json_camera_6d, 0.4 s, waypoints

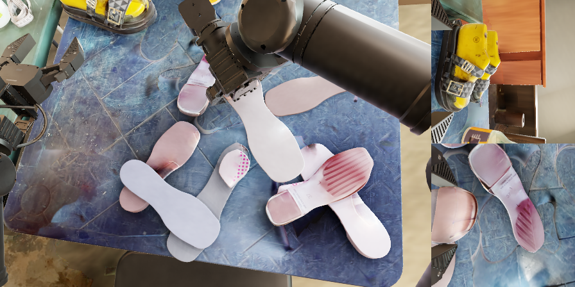R 53 -122 687, 11 2 99, 86 -51 -9, 83. L -344 -237 701, 20 -83 52, 98 12 -17, 108. Camera 703, -14 -31 -94
{"right": {"position": [0.053, -0.122, 0.687], "rotation": [-0.506, -0.859, 0.074, 0.855, -0.511, -0.087], "gripper": 0.083}, "left": {"position": [-0.344, -0.237, 0.701], "rotation": [-0.079, -0.544, -0.835, 0.977, 0.125, -0.173], "gripper": 0.108}}

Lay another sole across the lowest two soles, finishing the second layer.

{"right": {"position": [-0.097, -0.048, 0.698], "rotation": [-0.809, -0.582, 0.076, 0.587, -0.801, 0.114], "gripper": 0.042}, "left": {"position": [-0.344, -0.237, 0.701], "rotation": [-0.079, -0.544, -0.835, 0.977, 0.125, -0.173], "gripper": 0.108}}
